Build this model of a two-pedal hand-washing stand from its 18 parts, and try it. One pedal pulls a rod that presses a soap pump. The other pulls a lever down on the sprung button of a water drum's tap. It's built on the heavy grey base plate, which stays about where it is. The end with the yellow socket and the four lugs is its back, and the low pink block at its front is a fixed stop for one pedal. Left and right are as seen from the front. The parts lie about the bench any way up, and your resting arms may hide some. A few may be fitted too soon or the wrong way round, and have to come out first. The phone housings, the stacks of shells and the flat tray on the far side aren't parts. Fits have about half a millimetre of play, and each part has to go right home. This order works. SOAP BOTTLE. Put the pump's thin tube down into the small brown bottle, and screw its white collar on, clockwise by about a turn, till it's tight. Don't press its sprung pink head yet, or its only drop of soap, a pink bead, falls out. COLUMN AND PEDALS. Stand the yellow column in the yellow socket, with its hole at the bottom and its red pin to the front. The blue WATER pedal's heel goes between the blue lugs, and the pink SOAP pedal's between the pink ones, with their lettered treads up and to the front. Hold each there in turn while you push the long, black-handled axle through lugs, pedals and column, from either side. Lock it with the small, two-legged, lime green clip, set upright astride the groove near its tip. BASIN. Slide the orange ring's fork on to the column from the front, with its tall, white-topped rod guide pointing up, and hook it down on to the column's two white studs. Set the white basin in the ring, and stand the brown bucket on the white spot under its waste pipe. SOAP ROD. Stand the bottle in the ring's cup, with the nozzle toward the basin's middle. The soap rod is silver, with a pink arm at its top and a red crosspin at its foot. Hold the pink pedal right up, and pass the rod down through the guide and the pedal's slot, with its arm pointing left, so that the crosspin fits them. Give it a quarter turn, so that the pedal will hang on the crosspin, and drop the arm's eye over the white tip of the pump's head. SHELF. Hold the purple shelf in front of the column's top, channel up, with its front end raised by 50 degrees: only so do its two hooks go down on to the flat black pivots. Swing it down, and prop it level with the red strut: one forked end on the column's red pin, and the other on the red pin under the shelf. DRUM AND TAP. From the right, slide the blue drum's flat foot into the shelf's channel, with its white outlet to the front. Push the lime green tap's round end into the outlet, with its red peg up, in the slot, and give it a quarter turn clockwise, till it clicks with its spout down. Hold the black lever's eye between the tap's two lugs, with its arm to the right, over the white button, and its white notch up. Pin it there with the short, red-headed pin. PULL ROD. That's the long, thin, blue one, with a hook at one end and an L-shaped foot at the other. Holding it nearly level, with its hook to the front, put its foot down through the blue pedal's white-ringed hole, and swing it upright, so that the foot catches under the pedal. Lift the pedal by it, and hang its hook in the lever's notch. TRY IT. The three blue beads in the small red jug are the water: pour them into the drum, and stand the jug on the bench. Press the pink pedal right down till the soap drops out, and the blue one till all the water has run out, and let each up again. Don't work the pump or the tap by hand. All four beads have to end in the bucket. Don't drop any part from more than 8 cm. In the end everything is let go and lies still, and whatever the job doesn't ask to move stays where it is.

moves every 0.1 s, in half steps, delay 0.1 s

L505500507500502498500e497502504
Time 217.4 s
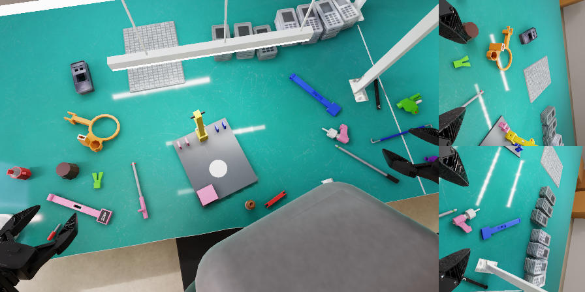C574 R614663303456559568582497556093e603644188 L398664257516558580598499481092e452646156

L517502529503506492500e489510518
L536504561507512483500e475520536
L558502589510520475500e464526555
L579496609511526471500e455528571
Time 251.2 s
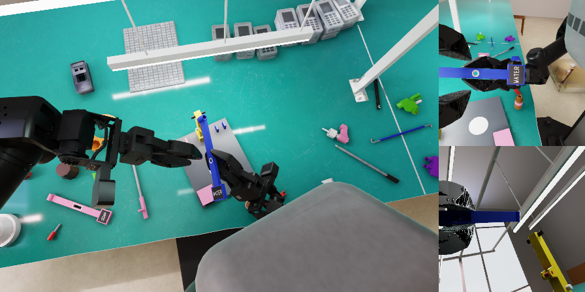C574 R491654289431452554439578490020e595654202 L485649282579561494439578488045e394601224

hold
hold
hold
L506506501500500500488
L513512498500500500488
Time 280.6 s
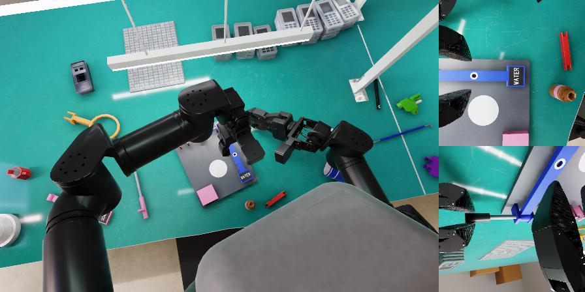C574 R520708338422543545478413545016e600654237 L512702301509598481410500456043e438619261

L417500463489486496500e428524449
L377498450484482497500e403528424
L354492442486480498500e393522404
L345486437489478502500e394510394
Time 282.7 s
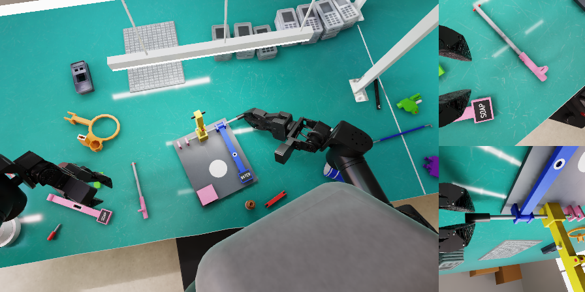C574 R520708337422543545478413545016e600654237 L401708264525596485457498410043e391604205

L391472447505478505500e493458460
L457488476502492502500e497484483
L495498495
hold
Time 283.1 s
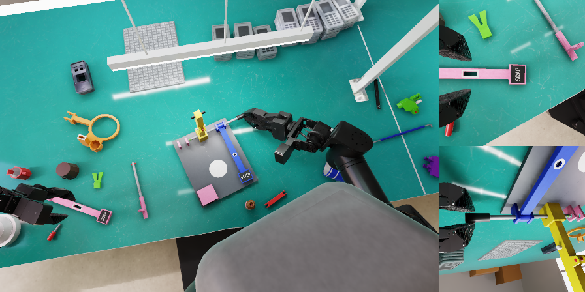C574 R520708337422543545478413545016e600654237 L382703255524597492469500405043e389596197

hold
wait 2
L504512501
L506522499
L509530497
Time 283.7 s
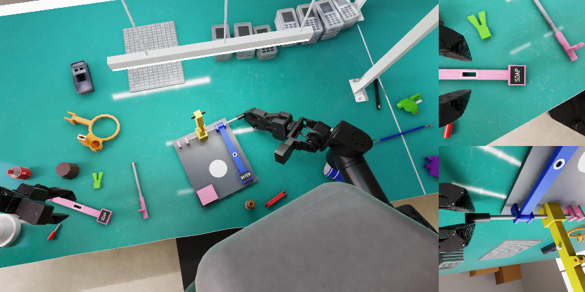C574 R520708337422543545478413545016e600654237 L383704256524597492469500405043e389596198

L509532497
L507522497
L505522497
L503526496
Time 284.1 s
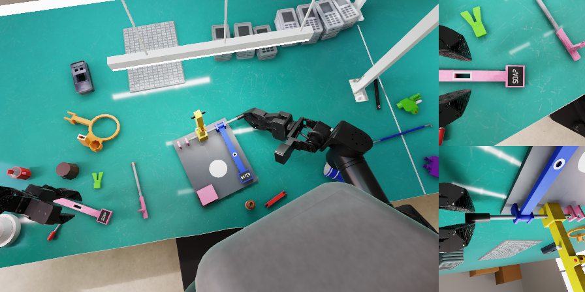C574 R520708337422543545478413545016e600654237 L384709256524597492468500405043e389598199

L507530495
L507526495
L505522495
L503520494
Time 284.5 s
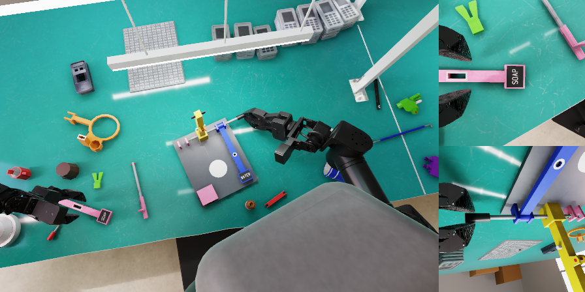C574 R520708337422543545478413545016e600654237 L385714255524597492469500405043e390600200

L501514496500500500460
L500506498500500500460
L500502498500500500466
L500502498500500500482
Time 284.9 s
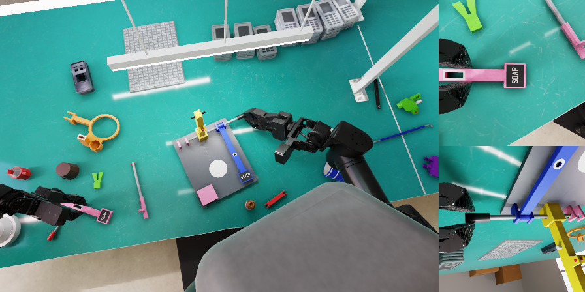C574 R520708337422543545478413545016e600654237 L386716255524597493469501405019e390601200

L500502498498500500482
L500502498498500500482
L500490500
L500478500
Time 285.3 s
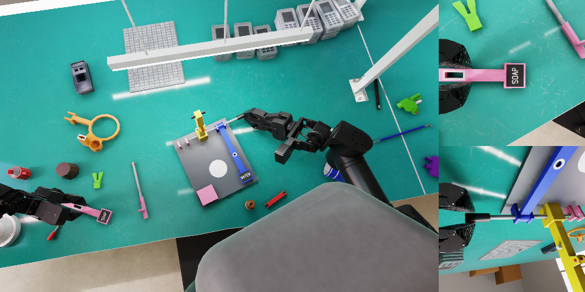C574 R520708337422543545478413545016e600654237 L386716255524597492468500405019e390601200

L498470502
L497468504
L499468506
L499468506
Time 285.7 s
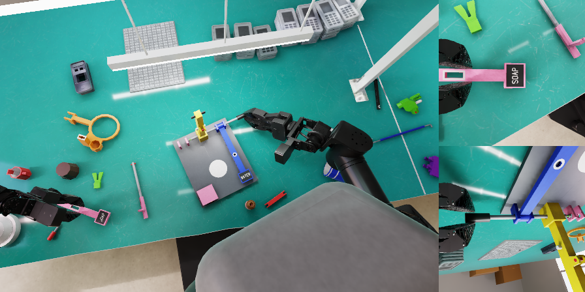C574 R520708337422543545478413545016e600654237 L386711254525597491468500405019e389598198

L497480506
L497490504
L499496504
L499496504
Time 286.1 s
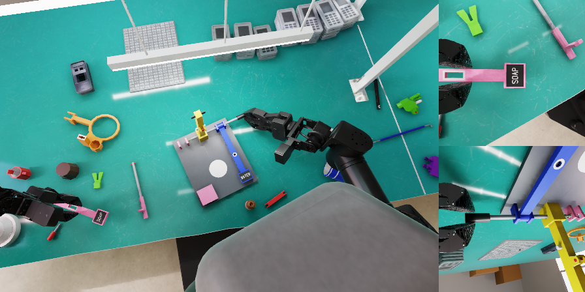C574 R520708337422543545478413545016e600654237 L386708254524597492468500405019e389597197

L497496504
L499496504
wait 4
L582492541504520489490e503514519
L751450610510566467490e512544573
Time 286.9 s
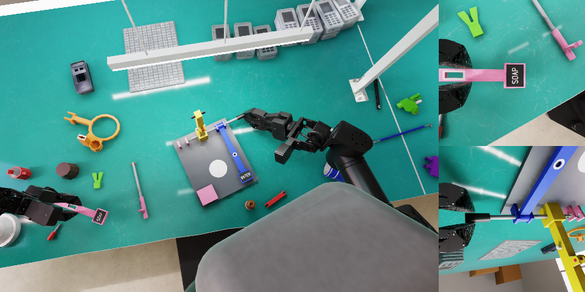C574 R520708337422543545478413545016e600654237 L388707256525596492467500406019e389597199

L719456595509558471490e511540565
L741418588517576474490e519534589
L700412553514576488490e522522587
L644436545515548486490e516514560
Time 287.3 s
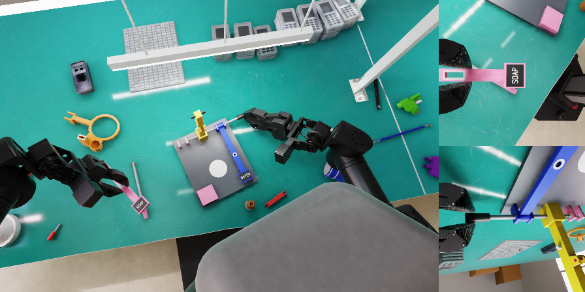C574 R520708337422543545478413545016e600654237 L433695273535592483428514432019e391603211

L527486507502512498490
L497504495
hold
hold
